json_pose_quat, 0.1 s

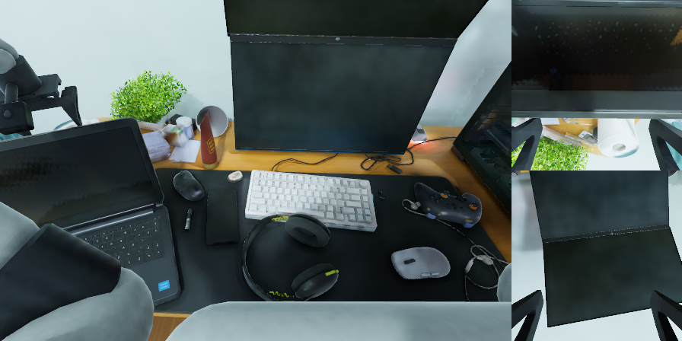R 243 -249 421, 92 14 -36, -10 99 13, 89. L 488 465 239, 11 3 -99, -36 93 -1, 89. Base. Camera 64 59 533, 72 0 -70, 0 -100 0
{"right": {"position": [0.243, -0.249, 0.421], "rotation": [0.558, -0.004, 0.826, 0.083], "gripper": 0.089}, "left": {"position": [0.488, 0.465, 0.239], "rotation": [0.057, -0.186, 0.981, 0.005], "gripper": 0.089}, "base": [0.000, 0.000, 0.000]}

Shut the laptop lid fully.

{"left": {"position": [0.491, 0.463, 0.230], "rotation": [0.057, -0.179, 0.982, 0.013]}, "base": [0.000, 0.000, 0.002]}
